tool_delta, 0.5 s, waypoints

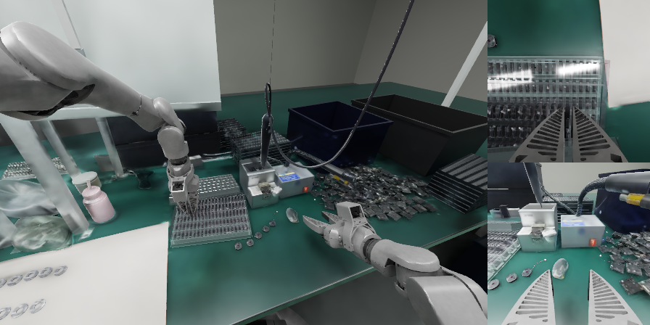R 253 548 483, -22 50 84, 97 0 26, 67. L -210 573 536, -1 100 5, -99 0 -15, 11. Base. Camera 640, 0 55 84, 100 0 0

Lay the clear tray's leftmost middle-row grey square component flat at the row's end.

R500500500500500500502 L500498501500499500490
